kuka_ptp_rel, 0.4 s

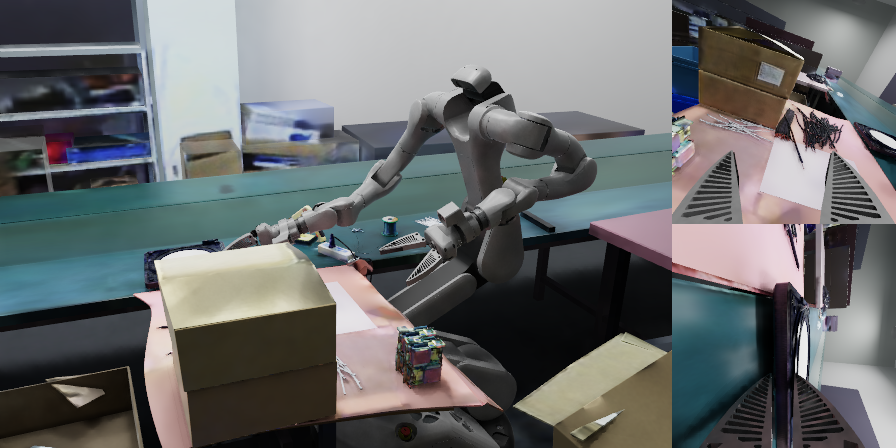R joints -58 -36 -44 -102 -51 -48 13, 697 -233 34, 94 -10 -33, 33 -3 94, 25. L joints 142 -17 -10 -168 -16 30 -10, 353 271 161, 93 3 -36, 14 -95 28, 119. Camera 1006 1629 822, -32 -88 -34, -94 34 0

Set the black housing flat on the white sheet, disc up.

R: PTP_REL {A1 -4.89, A2 -1.36, A3 0.65, A4 -5.99, A5 -3.43, A6 -1.65, A7 -7.77}
R: GRIP(0.0)
L: PTP_REL {A1 -0.56, A2 4.69, A3 -4.16, A4 -0.12, A5 -5.17, A6 0.74, A7 2.67}
L: GRIP(118.6)
